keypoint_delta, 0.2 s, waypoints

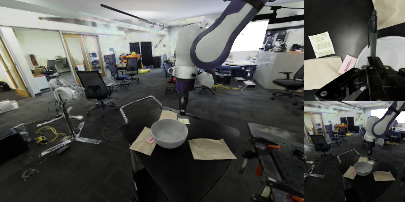R 130 287 484, 0 100 1, -36 1 -93, 8. Camera 420, -2 42 91, 100 5 0

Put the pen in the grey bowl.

R460495483490500494496500509
